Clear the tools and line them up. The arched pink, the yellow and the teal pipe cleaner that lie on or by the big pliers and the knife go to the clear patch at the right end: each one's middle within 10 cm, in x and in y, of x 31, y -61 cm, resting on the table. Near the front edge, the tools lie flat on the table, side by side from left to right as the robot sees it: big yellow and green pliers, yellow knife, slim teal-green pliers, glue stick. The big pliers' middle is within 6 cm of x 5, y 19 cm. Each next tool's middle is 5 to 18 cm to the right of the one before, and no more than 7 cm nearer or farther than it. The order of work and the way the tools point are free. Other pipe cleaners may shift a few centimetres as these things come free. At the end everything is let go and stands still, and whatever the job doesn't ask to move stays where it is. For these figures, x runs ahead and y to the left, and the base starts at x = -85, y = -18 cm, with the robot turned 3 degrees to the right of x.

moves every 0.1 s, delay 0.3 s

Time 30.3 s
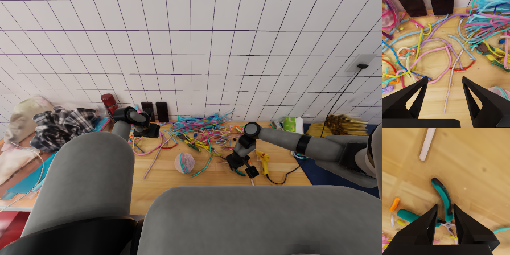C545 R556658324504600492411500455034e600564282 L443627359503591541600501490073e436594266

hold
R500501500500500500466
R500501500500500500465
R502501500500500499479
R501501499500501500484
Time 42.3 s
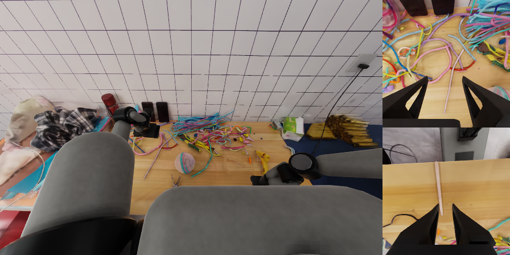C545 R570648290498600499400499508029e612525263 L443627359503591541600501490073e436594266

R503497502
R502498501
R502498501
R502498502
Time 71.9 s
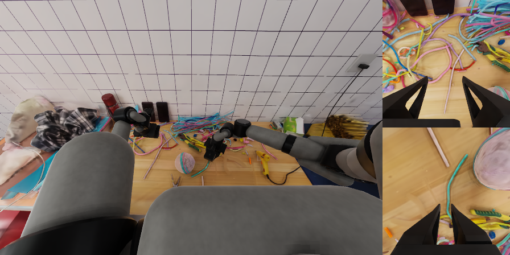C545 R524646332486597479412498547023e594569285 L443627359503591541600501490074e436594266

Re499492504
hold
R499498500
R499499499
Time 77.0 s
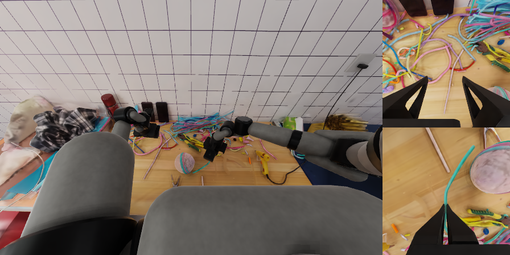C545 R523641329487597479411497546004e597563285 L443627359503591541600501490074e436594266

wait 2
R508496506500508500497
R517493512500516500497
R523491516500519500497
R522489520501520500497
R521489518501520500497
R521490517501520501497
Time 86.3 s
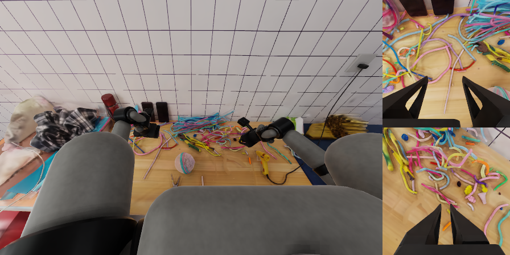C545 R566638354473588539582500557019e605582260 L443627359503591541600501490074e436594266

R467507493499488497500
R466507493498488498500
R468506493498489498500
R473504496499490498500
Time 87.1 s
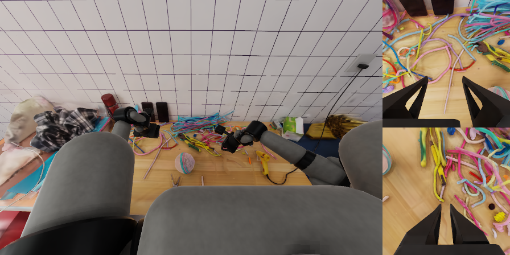C545 R541644347469592524560499580019e601579270 L443627359503591541600501490074e436594266

R489503497499496500500
R490502497499496500500
R492501498500497499500
R491502497500497499500
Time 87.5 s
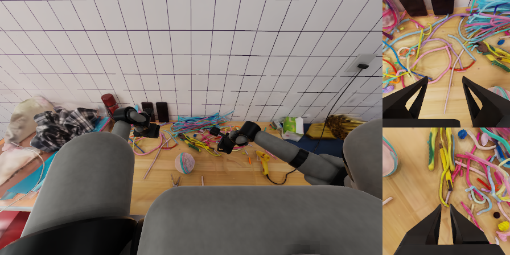C545 R536645346468592522555499583019e599578273 L443627359503591541600501490074e436594266

R491503497499497499500
R494502497499497499500
R496500499
hold
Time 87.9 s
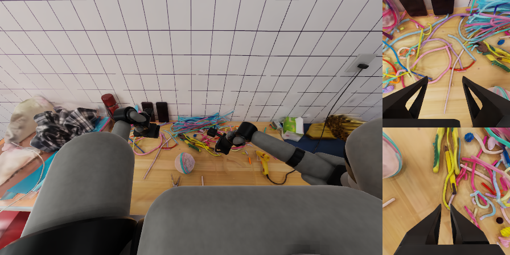C545 R533646346468593520552500585019e598578274 L443627359503591541600501490074e436594266

R499501498
R498501498
R498501498
hold
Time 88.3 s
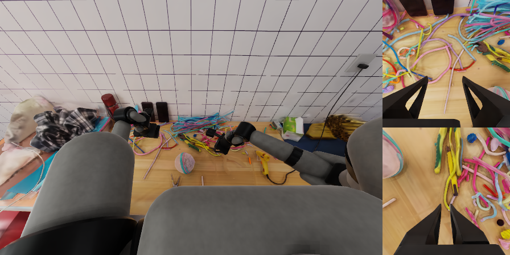C545 R532646346468593519551500586019e597578275 L443627359503591541600501490074e436594266

hold
hold
R499503499
R499505500
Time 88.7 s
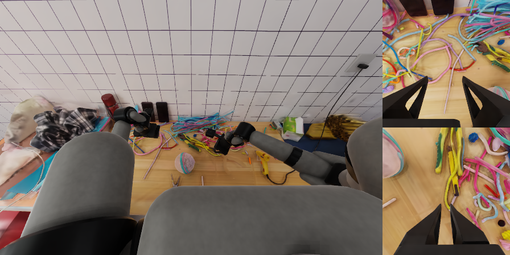C545 R532647345468593519550500587019e597578275 L443627359503591541600501490074e436594266

R499507500
R499508499
R499508499
R499508498
R498509498
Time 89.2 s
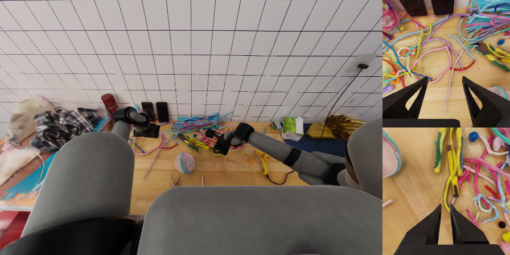C545 R531648346468593519550499587019e597579276 L443627359503591541600501490074e436594266

R498508498
R499507498
R499508498
R500508498
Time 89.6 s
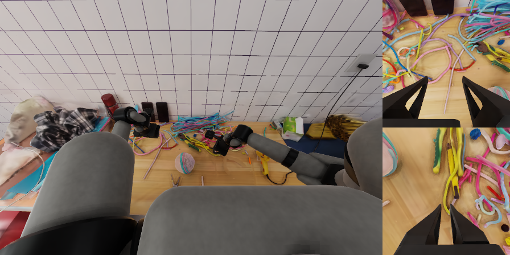C545 R531651346468593519550499587019e596579276 L443627359503591541600501490074e436594266

R500509497
R500508498
R500508498
R499508498
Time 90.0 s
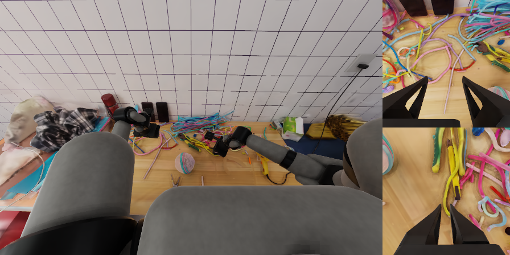C545 R531653346468593519550499587019e595580275 L443627359503591541600501490074e436594266

R499508498
R499508497
R499508497
R500508498
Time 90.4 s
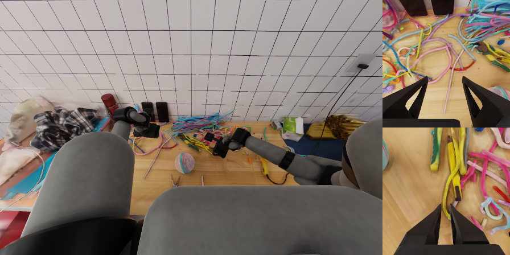C545 R531656347468593519550499587019e594581275 L443627359503591541600501490074e436594266

R500508498
R500500500
R500500500
R501500499
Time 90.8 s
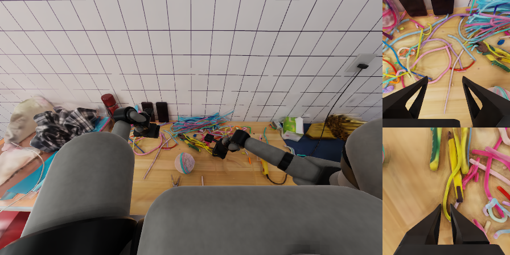C545 R531658346468593519550499587020e594582275 L443627359503591541600501490074e436594266

R501499499
hold
R501500499500500500480
R501500499500500500480
R501500498500500500492
hold
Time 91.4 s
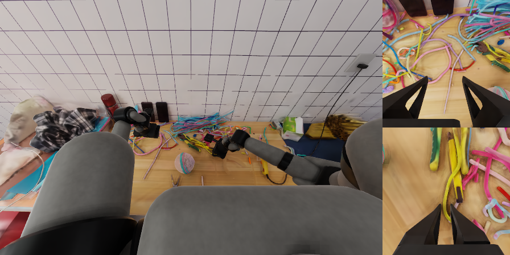C545 R531658347468593519550499587014e594582275 L443627359503591541600501490074e436594266

hold
hold
R500486500
R500473500
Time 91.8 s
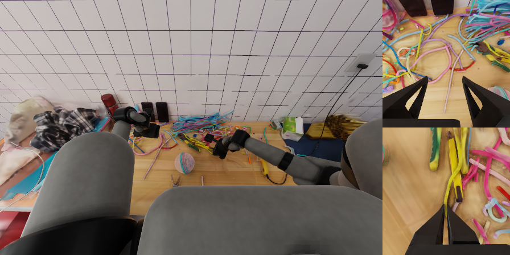C545 R531658346468593519550499587005e594582275 L443627359503591541600501490074e436594266

R500462500
R502457503
R503472505
R504489505
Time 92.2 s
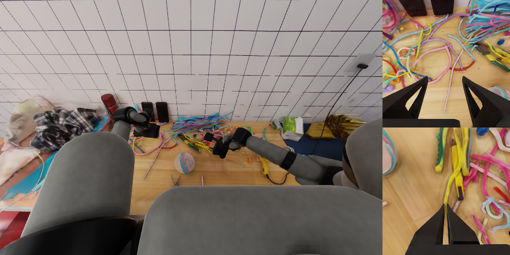C545 R530652345467593518549500587005e595580275 L443627359503591541600501490074e436594266

R503499502
R502500500
hold
hold
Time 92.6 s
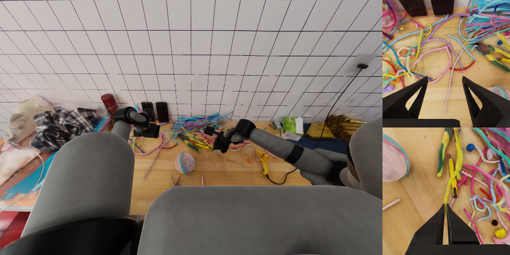C545 R530642346467592520548498588005e598577276 L443627359503591541600501490074e436594266

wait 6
R512494504500503501496
R523489508500506501496
R532485511501508500496
R530485509501507501496
R531486508501507501496
R533488508501508501496 L504500501499505501500
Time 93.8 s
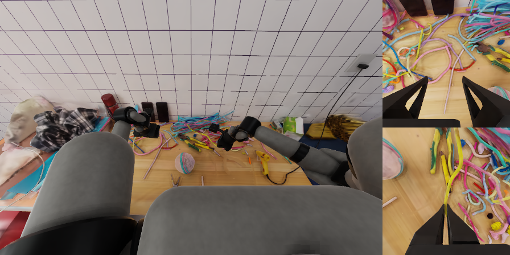C545 R537640349468592522554499584005e600575275 L443627359503591541600501490074e436594266

R533488506501508502496 L508500502498511501500
R534490505501508502496 L509499503498513502500
R520495502501504500496 L498495504500507503500e487486504
R520497500501503500496 L501497504499508502500
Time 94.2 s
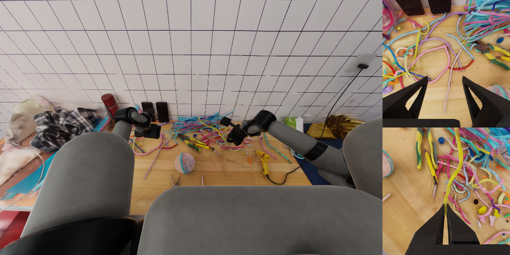C545 R550634353468591526563500577005e605573271 L446629358505592540599501486074e435592267

R525494500501505501496 L507500502498511501500
R538494501501508500496 L508498503498513502500
R522497500501504499496 L498496504500507503500
R519501496500503499496 L500496504500507503500
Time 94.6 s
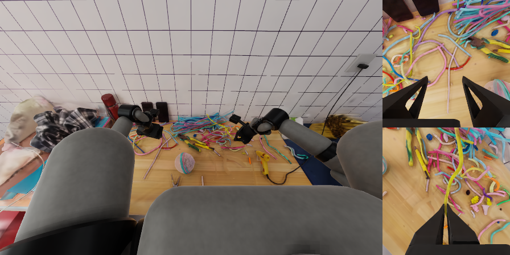C545 R560631354469591529569501572005e609571267 L449629359509593536596501472074e428585269

R526499496501505500496 L505498504499510502500
R538499496501507499496 L507498503498513502500e486461513
R523501497501504499496 L499495505500507502500e489469509
R520502495500504500496 L498494505500507502500
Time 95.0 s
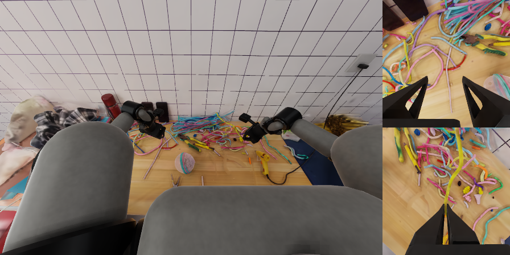C545 R571630353471591531575501566005e612569263 L452629360512594533591502459074e423577271

R527500496501506500496 L503496505499510502500
R539499496501507498496 L506498503498513502500
R522502496500504499496 L501495506500507502500
R522504495500504500496 L500495506500507502500
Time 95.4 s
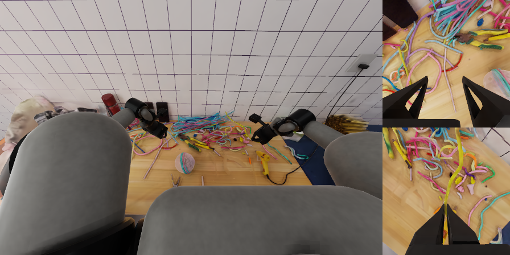C545 R582630352474591533580501560005e615568258 L455629361515594529585503447074e420566275

R528501496501505500496 L504499503498510502500
R538501495500507499496 L509499503498513502500
R521503495499504500496 L504495506500508501500
R520503495500503500496 L505495506500508501500
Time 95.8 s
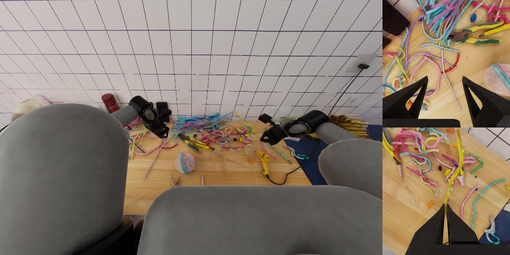C545 R594629351477590536584500554005e617566254 L457629362517595525577503436074e420560278

R526500495501505501496 L508499504499511501500
R537500495500507500496 L511500503498513501500
R521504495499504500496 L507498504499508501500
R520503495500504500496 L507497505500508501500
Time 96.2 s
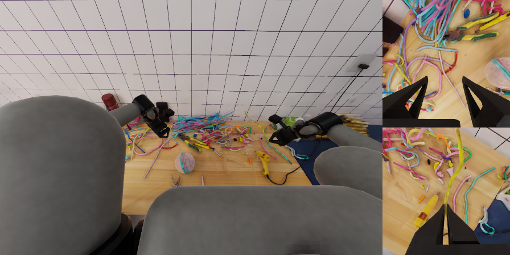C545 R605630349480590538588499547005e618565251 L459629363517596520567504426074e420555281

R527500496501505500496 L509499504499511501500
R537501495500507499496 L510501502498513501500
R521504496499504500496 L507498503499508500500
R519508496500503500496 L507498504499509501500
